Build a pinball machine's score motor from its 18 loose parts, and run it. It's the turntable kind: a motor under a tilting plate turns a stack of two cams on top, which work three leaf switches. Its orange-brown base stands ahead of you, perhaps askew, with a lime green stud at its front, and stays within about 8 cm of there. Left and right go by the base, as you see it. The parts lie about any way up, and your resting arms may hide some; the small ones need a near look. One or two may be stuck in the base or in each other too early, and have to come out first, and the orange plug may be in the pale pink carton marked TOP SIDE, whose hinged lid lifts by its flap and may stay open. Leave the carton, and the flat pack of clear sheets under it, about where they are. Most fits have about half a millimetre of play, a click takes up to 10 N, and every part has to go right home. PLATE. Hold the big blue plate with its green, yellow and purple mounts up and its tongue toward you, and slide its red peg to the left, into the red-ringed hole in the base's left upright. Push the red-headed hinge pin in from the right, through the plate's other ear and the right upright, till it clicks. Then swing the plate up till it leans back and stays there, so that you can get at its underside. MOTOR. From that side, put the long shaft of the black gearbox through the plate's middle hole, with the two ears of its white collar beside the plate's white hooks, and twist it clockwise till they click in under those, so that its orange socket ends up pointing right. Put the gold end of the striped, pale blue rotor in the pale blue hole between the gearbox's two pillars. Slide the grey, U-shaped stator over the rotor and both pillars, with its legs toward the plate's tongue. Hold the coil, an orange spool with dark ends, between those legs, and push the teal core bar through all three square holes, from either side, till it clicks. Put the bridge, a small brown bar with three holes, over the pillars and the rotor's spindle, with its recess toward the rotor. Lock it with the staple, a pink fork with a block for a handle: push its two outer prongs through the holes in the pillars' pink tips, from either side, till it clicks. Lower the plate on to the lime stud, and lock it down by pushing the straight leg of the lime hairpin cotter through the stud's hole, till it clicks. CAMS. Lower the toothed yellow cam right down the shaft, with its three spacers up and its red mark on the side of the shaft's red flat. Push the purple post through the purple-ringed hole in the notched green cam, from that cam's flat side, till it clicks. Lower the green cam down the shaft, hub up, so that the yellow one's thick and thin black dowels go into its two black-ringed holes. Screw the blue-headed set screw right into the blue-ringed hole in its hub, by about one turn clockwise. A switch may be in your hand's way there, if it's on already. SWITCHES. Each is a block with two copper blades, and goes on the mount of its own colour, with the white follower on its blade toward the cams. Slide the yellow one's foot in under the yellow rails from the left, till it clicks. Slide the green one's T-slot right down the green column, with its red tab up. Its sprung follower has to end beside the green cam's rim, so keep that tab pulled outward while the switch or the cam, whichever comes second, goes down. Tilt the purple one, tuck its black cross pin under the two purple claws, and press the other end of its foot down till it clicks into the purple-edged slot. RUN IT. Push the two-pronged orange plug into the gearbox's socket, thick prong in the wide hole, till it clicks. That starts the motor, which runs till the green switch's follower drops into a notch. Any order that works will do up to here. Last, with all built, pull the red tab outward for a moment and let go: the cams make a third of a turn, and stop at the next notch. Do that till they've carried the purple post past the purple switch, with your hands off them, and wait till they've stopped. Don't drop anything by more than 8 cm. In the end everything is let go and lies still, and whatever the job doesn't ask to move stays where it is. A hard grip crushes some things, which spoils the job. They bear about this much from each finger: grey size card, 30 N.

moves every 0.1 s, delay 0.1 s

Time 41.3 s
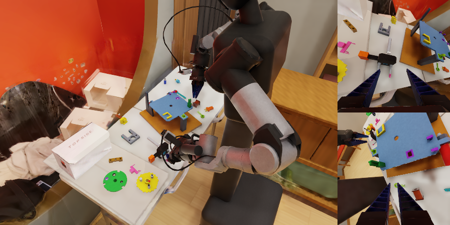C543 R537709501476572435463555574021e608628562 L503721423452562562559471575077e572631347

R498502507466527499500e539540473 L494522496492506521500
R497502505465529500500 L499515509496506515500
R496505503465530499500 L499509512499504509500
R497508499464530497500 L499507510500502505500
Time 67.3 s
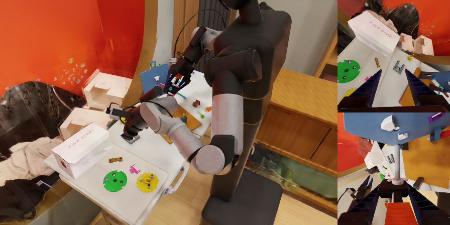C543 R504682484441572464566569529070e594644551 L452689427440571538516465592070e535642350

hold
hold
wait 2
R495502507
R489505513500501500490
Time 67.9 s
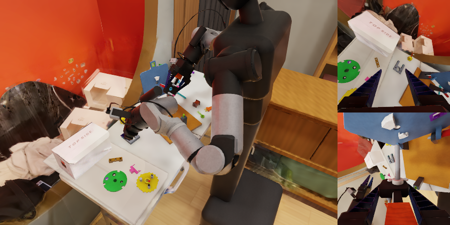C543 R504682483441572463566569529070e594644551 L452689427440571538516465592070e535642350

R488505516
R491503512
R495501508
R498500504
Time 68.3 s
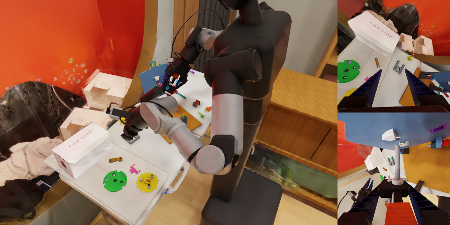C543 R500684488441572464566569529070e593643552 L452689427440571538516465592070e535642350

hold
hold
R500500503501501501490
R500501505502501501490
R498503506
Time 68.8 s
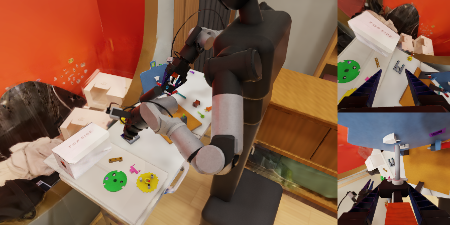C543 R500684489440572465566569529070e593642552 L452689427440571538516465592070e535642350

R495503508
R492504513
R489504516
R487505518
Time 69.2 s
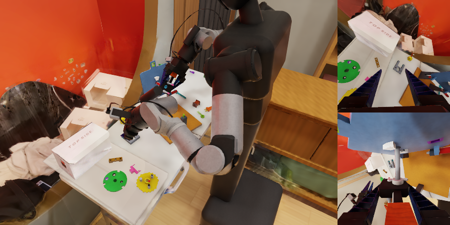C543 R498685492440572465566569530070e593642553 L452689427440571538516465592070e535642350

R487505517
R488505518
R488504518
R489504516
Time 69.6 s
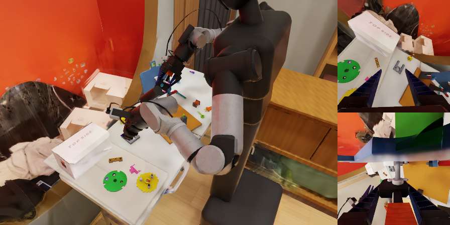C543 R493687498440572465566569530070e592640553 L452689427440571538516465592070e535642350

R490504514
R492503511
R495501506
R496501505
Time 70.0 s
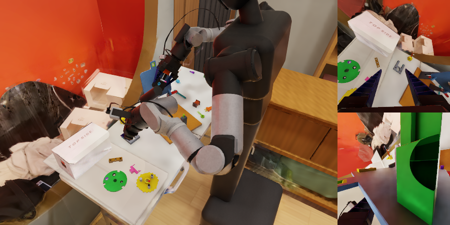C543 R489689503440572466566569530070e590639554 L452689427440571538516465592070e535642350

R496501505
R496501505
R496501505
R497500504
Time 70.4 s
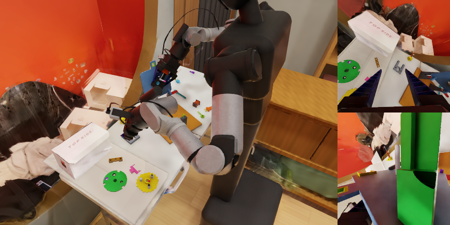C543 R488689505440572466566569530070e590639554 L452689427440571538516465592070e535642350

R497500504
R497501504
R497501503
hold
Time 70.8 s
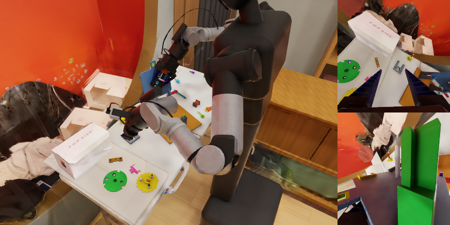C543 R487689506440572465566569530070e589639554 L452689427440571538516465592070e535642350

hold
hold
hold
R500499501497502504490
R500498502494503508490
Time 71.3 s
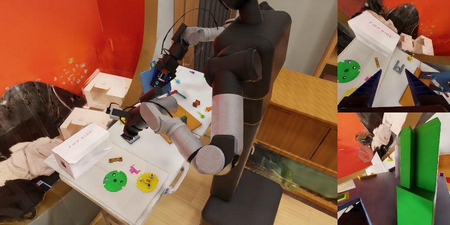C543 R487689506439571465565570528070e590639553 L452689427440571538516465592070e535642350

R501499503493503508490
R501499502493502507490
R501499502492503510490
R501498503490505513490
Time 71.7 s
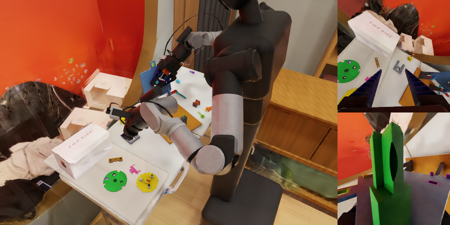C543 R486689506430559460557580519070e598643552 L452689427440571538516465592070e535642350

R502499503489506513490
R501499503488505513490
R501499502488505514490
R501500504488506513490
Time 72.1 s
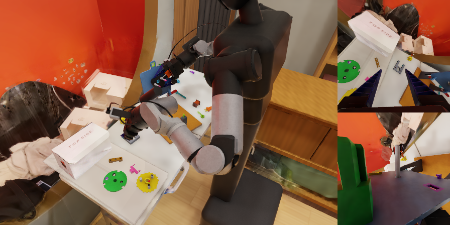C543 R487688507418537457540592504070e608650546 L452689427440571538516465592070e535642350

R501499503488506513490
R501499504488506513490
R501499503489505511490
R501500503490504509490
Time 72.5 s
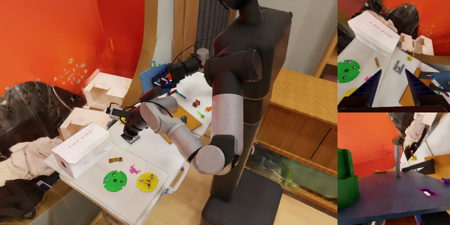C543 R487688507410514459520597487070e612662530 L452689427440571538516465592070e535642350

R501500503493503507490
R501500502495503504490
R500500501497502502490
R500500501
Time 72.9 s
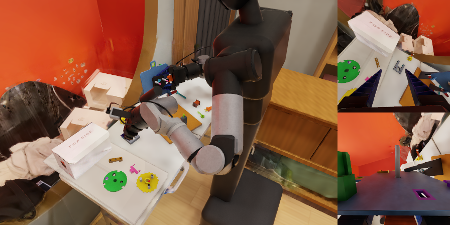C543 R487688508408502462511597479070e611666521 L452689427440571538516465592070e535642350

hold
hold
hold
R500500501499500500514
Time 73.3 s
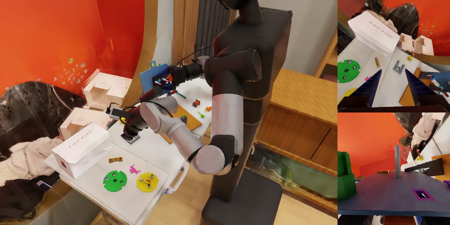C543 R487688508407501462510597478070e611666520 L452689427440571538516465592070e535642350

R500500501499500500512
R500500500500500500509
R500499498
hold
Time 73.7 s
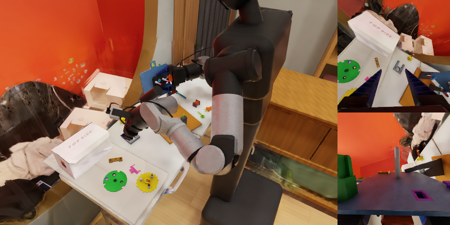C543 R487688508407501463510597477081e611666520 L452689427440571538516465592070e534642350

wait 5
R506500502 L507496513500506497500
R512499505 L514493526500512495500
R521500511 L522489542500519492500
R526499513 L529488553499523488500
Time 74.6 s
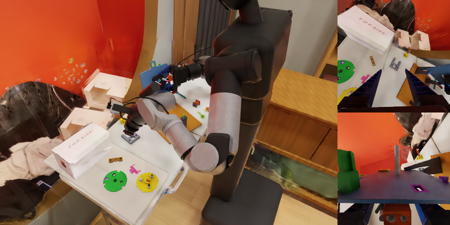C543 R490687508408501462510597477081e614666520 L457687435450574545525463589070e528640351

R528500512503500499500 L526485557499525489500
R528499511505499500500 L525484557500525489500e448496532
R526499504514496499500 L525482556501525490500e453500540
R525501498523494498500 L524479557502526491500
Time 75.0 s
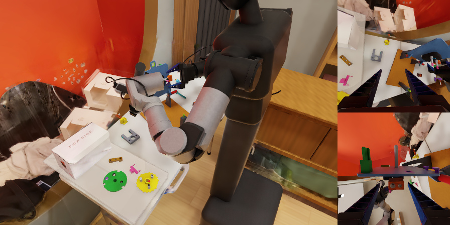C543 R501687512408504460512598484081e623663522 L470681458483580557549457576070e507636361

R524505496532491495460 L525479556502527491500
R525514497537490492460 L526478555502527491500
R522522511540491490472 L524480548501523492500
R519529520537493487491 L521483541501519494500
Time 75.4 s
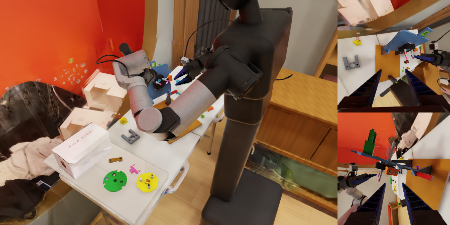C543 R512693513415534459521592533045e632653534 L481673480516579559567447552070e492635381

R509516516523496492500 L511491523501511497500
R505514521518500493500 L507495514500506498500
R506525537522504489500 L508496513499507497500
R505526549524507489500 L507496511500505498500
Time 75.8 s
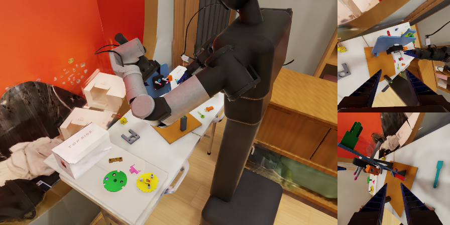C543 R516703524424560475533569565040e632646543 L486669489530577556572444540070e487634394

R503525553523510489500 L501500503
R503524557521514489500
R503523558520515490500
R505525558520517491500
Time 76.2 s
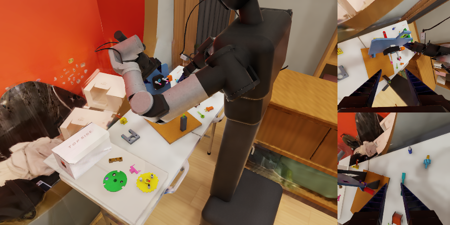C543 R519714547435575510554537575040e627651540 L487668491532577555573443538070e486633398

R507528556520518491500
R506529543518515492500
R504527534517512493500
R501522520511508495500
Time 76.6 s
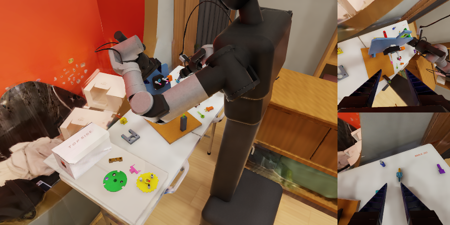C543 R521724569450573546574508567040e618659533 L487668491532577555572443538070e486633397

R499516511505504497500
R499507506502502499500
R500502501
hold
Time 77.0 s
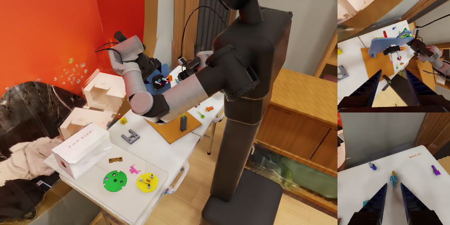C543 R521729573456571555578500562040e613662530 L487668491532577555573443538070e486633397

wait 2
R497504503
R495508506
R493511508500501500500
R493512508
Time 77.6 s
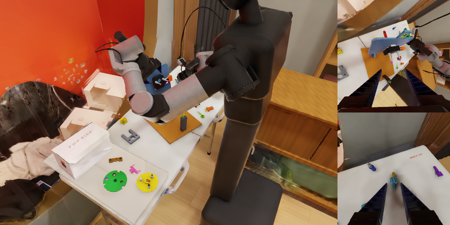C543 R520731575456571555578500562040e611662530 L487668491532577555573443538070e486633397

R495509507
R497506505
R498503502
R499501501
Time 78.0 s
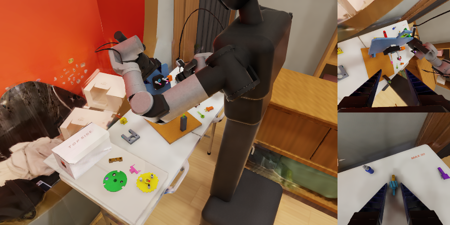C543 R518735577457571555579500562040e608662530 L487668491532577555573443538070e486633397

R500501501500500500460
R499500501500500500460
R499500501500500500474
R500500500500500500477
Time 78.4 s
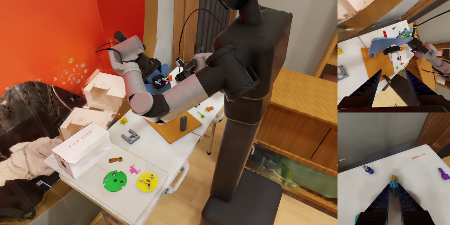C543 R518735577456571555579500562023e608662530 L487668491532577555573443538070e486633397

R500500500500500500477
R500500500500500500477
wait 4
R500491499
R500481499
R500470480498502516490
R501464461495505532490
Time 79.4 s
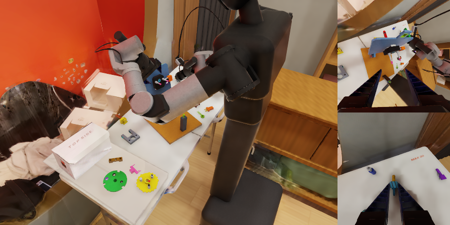C543 R517729575453569555579505561023e611662529 L487668491532577555573443538070e486633397

R504469446490502533490
R498469443488498530490
R497471444486495525490
R498473443485494521490
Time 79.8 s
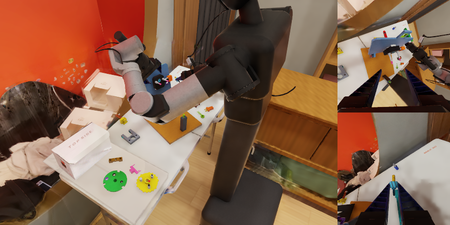C543 R516716554426549546567548557023e630663515 L487668491532577555573443538070e486633397

R499474442484493518490
R499476440483492516490
R500478443483491514490
R502480446484491511490
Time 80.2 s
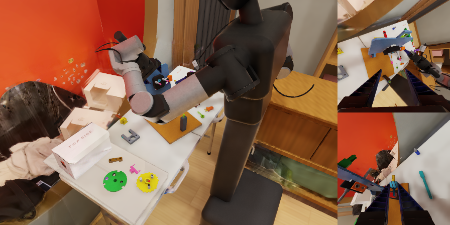C543 R514705529411536527545576547023e641660507 L487668491532577555573443538070e486633397

R504480444483490509490
R504478440480489509490
R503477439478490508490
R501476439477490507490
